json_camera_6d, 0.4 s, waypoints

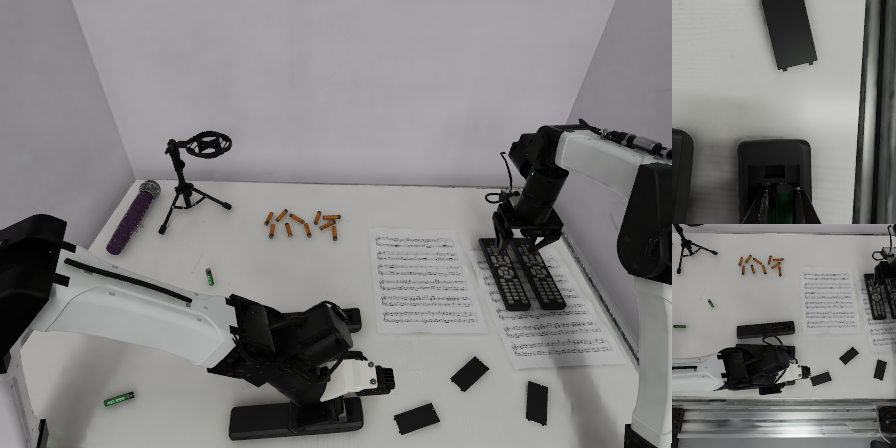R 361 47 839, -1 73 68, -100 2 -4, 62. L 3 285 639, 44 64 63, 6 68 -74, 19. Camera 670, 2 -76 -65
{"right": {"position": [0.361, 0.047, 0.839], "rotation": [0.038, 0.680, -0.732, -0.999, 0.017, -0.036], "gripper": 0.062}, "left": {"position": [0.003, 0.285, 0.639], "rotation": [0.897, -0.358, -0.260, 0.056, 0.675, -0.736], "gripper": 0.019}}

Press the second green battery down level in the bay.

{"right": {"position": [0.361, 0.047, 0.839], "rotation": [0.033, 0.679, -0.733, -0.999, 0.012, -0.034], "gripper": 0.062}, "left": {"position": [0.008, 0.267, 0.624], "rotation": [0.870, -0.391, -0.300, 0.059, 0.687, -0.724], "gripper": 0.018}}
